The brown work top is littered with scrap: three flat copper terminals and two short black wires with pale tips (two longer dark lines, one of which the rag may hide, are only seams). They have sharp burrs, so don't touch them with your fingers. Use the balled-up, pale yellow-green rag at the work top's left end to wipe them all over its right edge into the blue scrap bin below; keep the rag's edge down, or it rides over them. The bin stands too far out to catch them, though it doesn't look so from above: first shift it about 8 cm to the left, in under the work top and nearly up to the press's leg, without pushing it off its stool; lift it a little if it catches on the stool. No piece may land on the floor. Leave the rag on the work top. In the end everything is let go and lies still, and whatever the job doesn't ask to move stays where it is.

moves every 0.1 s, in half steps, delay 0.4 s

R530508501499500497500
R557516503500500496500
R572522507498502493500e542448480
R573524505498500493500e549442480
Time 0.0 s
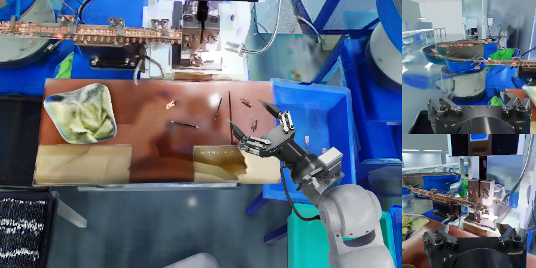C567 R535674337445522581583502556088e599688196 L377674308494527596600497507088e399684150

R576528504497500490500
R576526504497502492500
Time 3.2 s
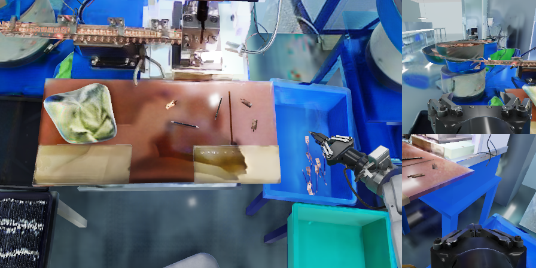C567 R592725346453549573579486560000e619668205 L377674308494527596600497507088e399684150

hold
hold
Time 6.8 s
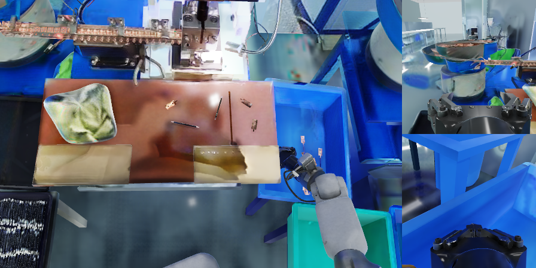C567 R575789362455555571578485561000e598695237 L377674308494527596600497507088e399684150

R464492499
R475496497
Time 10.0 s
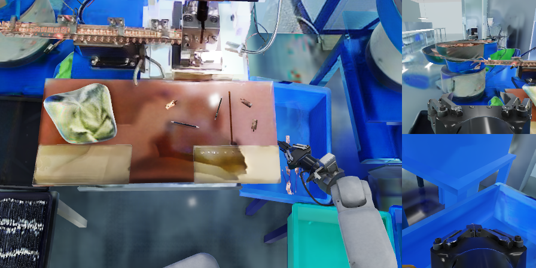C567 R579765355452549573579490560000e608687222 L377674308494527596600497507088e399684150

R510374497508502507500
R498384493508502507500
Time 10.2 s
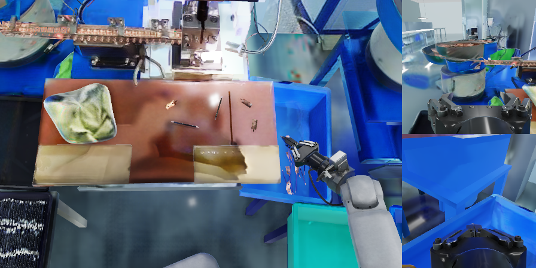C567 R580751354450545574580491559000e611683216 L377674308494527596600497507088e399684150

R491390494508500507500
R477404493506498507500
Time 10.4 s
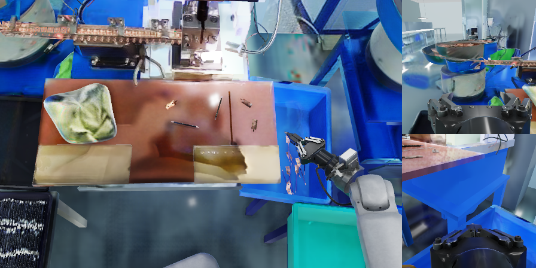C567 R580739353448541575580494559000e613680212 L377674308494527596600497507088e399684150

R467412496505498504500
R450428495503496503500
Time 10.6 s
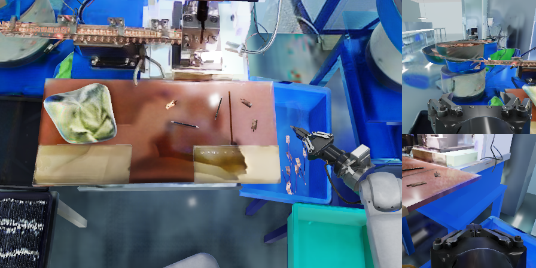C567 R580727352447538576581495558000e614677209 L377674308494527596600497507088e399684150

R441436498503494503500
R434452498501494503500
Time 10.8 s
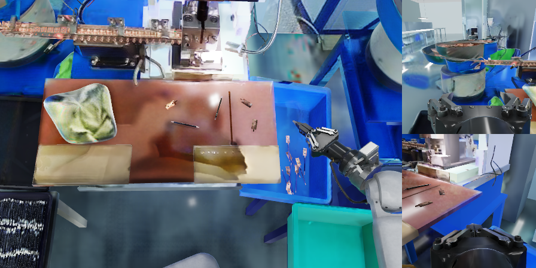C567 R578716351446535577581496559000e615676206 L377674308494527596600497507088e399684150

R435464500502494501500
R440472500502494501500
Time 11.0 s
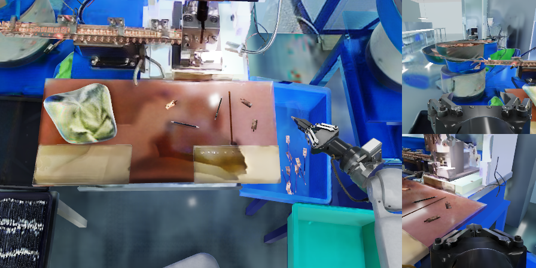C567 R574708350444533576580497560000e615675205 L377674308494527596600497507088e399684150

R437482501500494500500
R433486501500492500500
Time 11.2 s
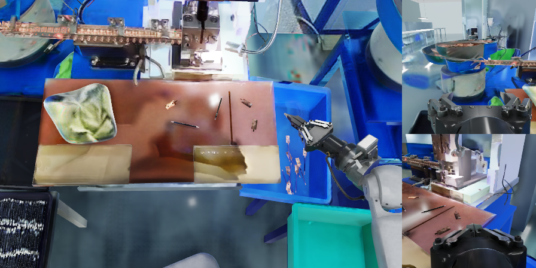C567 R567703350442532575579499562000e615675205 L377674308494527596600497507088e399684150

R428486502500492500500
R455490504
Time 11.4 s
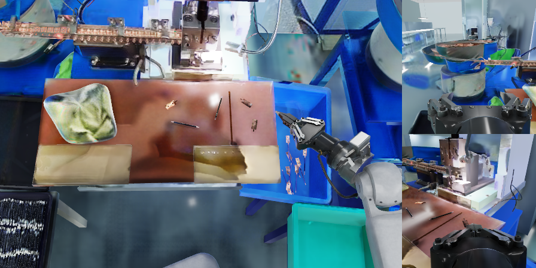C567 R560700349440531574577499564000e615675206 L377674308494527596600497507088e399684150

R452490502501496498500
R443492503499494497500
